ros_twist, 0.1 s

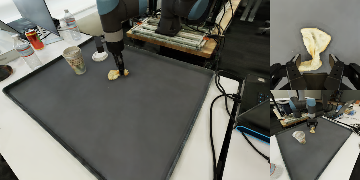R 493 -22 39, 0 0 -100, -61 -79 0, 62. Camera 874 370 454, -53 -43 -73, -57 82 -7

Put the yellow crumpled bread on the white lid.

twist: {linear: {x: 0.000, y: 0.000, z: 0.000}, angular: {x: 0.00, y: 0.00, z: 0.00}}
gripper: {position: 0.058}
